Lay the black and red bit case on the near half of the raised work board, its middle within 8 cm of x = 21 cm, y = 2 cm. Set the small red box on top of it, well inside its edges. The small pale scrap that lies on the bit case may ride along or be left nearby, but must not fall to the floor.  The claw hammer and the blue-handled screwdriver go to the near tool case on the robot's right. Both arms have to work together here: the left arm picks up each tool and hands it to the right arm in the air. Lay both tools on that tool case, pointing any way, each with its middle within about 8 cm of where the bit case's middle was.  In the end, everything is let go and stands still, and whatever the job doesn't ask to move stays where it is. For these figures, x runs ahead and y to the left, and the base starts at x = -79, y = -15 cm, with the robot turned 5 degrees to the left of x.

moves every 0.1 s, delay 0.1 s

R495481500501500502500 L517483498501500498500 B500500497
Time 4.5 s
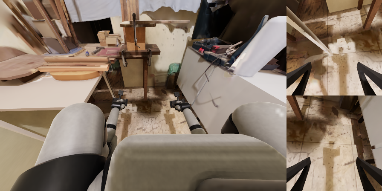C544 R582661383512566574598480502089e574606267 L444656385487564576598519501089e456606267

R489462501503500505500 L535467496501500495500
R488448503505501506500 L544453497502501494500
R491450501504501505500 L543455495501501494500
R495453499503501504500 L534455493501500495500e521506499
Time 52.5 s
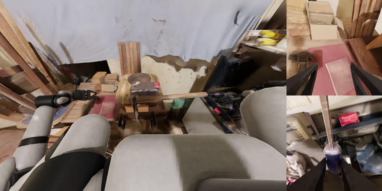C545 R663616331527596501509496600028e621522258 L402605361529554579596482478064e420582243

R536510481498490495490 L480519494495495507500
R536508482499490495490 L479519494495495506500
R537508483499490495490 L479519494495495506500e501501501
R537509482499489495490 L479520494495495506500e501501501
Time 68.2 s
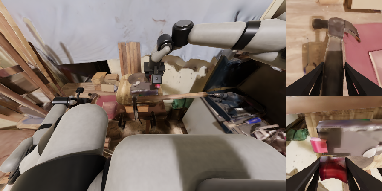C545 R512568350499597524400499498046e588508294 L380631364501574567600499499041e419577258

R484500494
R492503497
R497507500
R498509501
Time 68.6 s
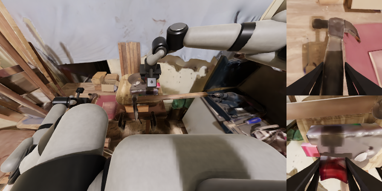C545 R508569348500596526400500498046e587508294 L380631364501574567600499499041e419577258

R497508500
R496508500
R496507500
R496507500
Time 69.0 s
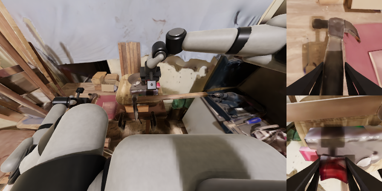C545 R508572348500596526400500498046e587509295 L380631364501574567600499499041e419577258

R497505500
R497502499
R497500500
R497499500
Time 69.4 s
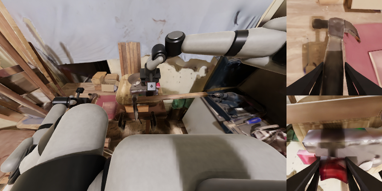C545 R508574348499596526400500498046e587510295 L380631364501574567600499499041e419577258

R497499501
R497499501
R498499500
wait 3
R500500500500500500520
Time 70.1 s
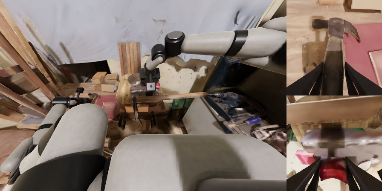C545 R508574348499596527400500498046e587510295 L380631364501574567600499499041e419577258

R500500500500500500520
R499499500500500500518
hold
hold
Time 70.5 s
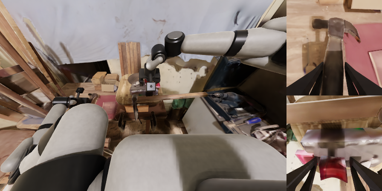C545 R507574348499596527400500497063e587509295 L380631364501574567600499499041e419577258

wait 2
R501482495 L510487508502502497490
R501464490 L520474517504504495490
R501465493499507500500 L525465523505505494490
R502480498497513500500 L524464523505505494490
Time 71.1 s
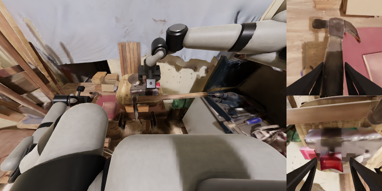C545 R506564346498597526400498501063e587507294 L386625369506572569600495495041e418576259

R503496498495512499500 L517474515503503496490
R502497498495511500500e493488496 L519478512503504495490
R502494500494514500500e491485495 L523476512503504494490
R502492502496512500500 L520477511503504494490
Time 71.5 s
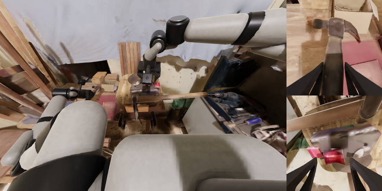C545 R508564344503599517402499520063e585503292 L392616375513569572599490491041e418574262

R500493501496512501500 L521473513504505494490
R501495499495514502500 L521472512504505494490
R502495500496512501500e493489495 L521475510503504495490
R502494501496511501500e492487494 L522473510503505494490
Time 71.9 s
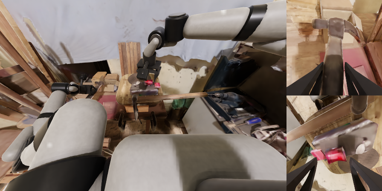C545 R508562344503599511406499534063e584501292 L398608379520564574598486486041e418573264

R501492501495513502500 L523472510503506493490
R500493501496511503500 L521475509503506494490
R501494501496512503500 L524474508503506494490
R502493500495514503500 L528475506503507493490
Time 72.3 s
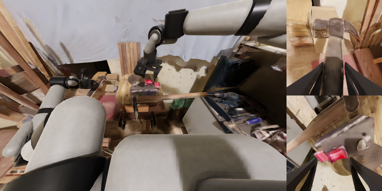C545 R508561344501600503414499551063e582498290 L406597383529559575596480479041e418571267

R502492501495511502500e495490495 L526478505503507494490
R502492501495511503500e495490494 L525476505503507494490
R502492502495513504500 L527474504502507493490
R501494502496511504500 L526477504502507493490
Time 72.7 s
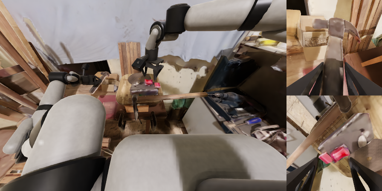C545 R508559344498600496422501563063e581496289 L413590385538555575593475471041e418570268

R503494503496512505500 L528475503503508493490
R502492502496513507500 L529475502503508493490
R504493503497512506500 L527479501503508494490
R504493502496511506495e503494493 L528477501503508494490
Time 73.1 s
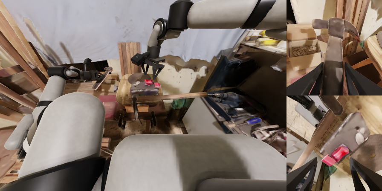C545 R509556344489599491435499576063e582496288 L423579387549548573587470461041e418568271

R503493501495512507495e503495493 L530476500503509493490
R506491504496514507500 L535473498504511492490
R506490505496515508500 L535472497504511492490
R506489505496514509500 L535474496504511492490
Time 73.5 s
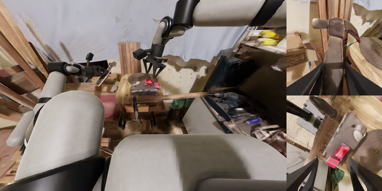C545 R509554344477596487450500586058e584495286 L434570387561539569580466450041e419567273

R506490504496513510500 L535476496503511492490
R507491504496513510500 L536476495504511492490
R507491503496513510500 L536475494504511492490
R506490503496512511500 L537475492504511492490
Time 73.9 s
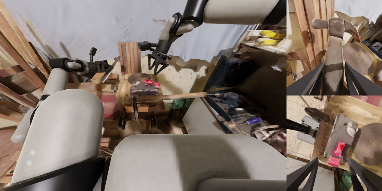C545 R511551346462591487466500594058e588496284 L445561386572530563569462439041e420567275

R507489504497511511500 L537476492504511492490
R510489505497511512500 L537478490504512492490
R510489504497511512500 L536479490505512492490
R510488505497511513500 L536478490505512492490
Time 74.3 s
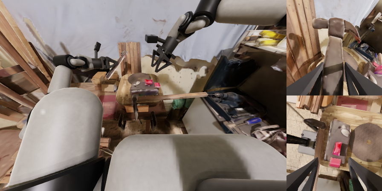C545 R514546348446583490481500598058e594497281 L458554384581520554558461428041e422568277

R510488506497510513500 L537477489505511492490
R512487507498509513500 L537477488506511492490
R513487507498509514500 L537478488506512492490
R512485507498508515500 L537480487505512492490
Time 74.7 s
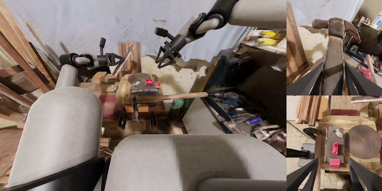C545 R518542350430572495495502600058e599499277 L471546381589510544544463419041e425570280

R513485508498508515500 L537479486506511491490e514510509
R514484509499507515500 L537478486507511491490e516511509
R515484509499506515500 L537480486506511491490
R516483510498505515500 L535483486505510492490
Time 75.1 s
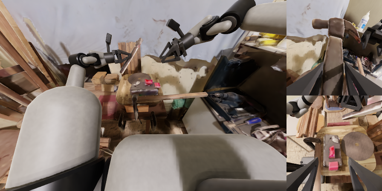C545 R522537353418558499502504600058e603501274 L482540377594499535532465412041e429573282

R517483511498505515500 L535482485506510491490
R519482512498505516500 L536481484506510491490
R520482511498504516500e511512497 L536481483506511491490
R521482512498504516500e510512499 L535481483506510490490
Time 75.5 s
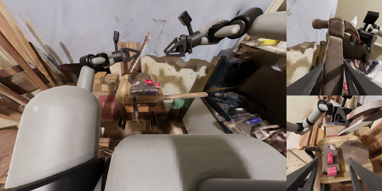C545 R527530356408539503507508599058e607504272 L495535373596488524519470407041e435576285

R520483512497503516500 L535481483506510490490
R513492507498502510500 L523488487504507493490
R513490507499501509500 L519491489503506494490
R512486507499501510500 L518490490504505494490
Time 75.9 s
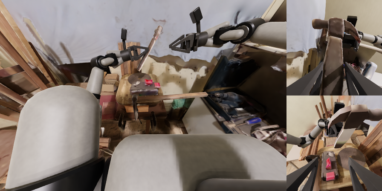C545 R533525360402521504507514599058e609509272 L506529369596477514508476403041e441579288

R514486509499501510500 L522491488503506494490
R509493505499501506500 L515495491502505496490
R507494504500501505500 L511496493502503496490
R506491504500500505500 L510496494502503496490
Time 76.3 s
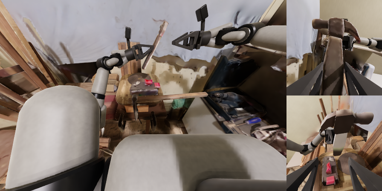C545 R536522362401512505507516598058e610510273 L512527367596472508502479402041e443580289

R508492504500500505500 L512496492501504496490
R508493504500501505500 L510497493501504497490
R505494503500500504500 L508497494501503497490
R506494503500500504500 L508496494501503497490
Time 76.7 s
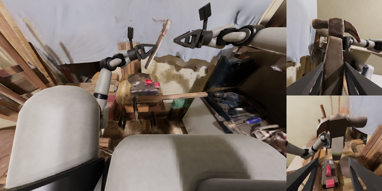C545 R538519363400506505506517598058e610511273 L516525365595469505499481402041e446581289

R506493504500500504500 L509497494501503497490
R505494503500500504500 L509497494501503497490
R504495502 L506498495500502498490
R502497501 L503499496
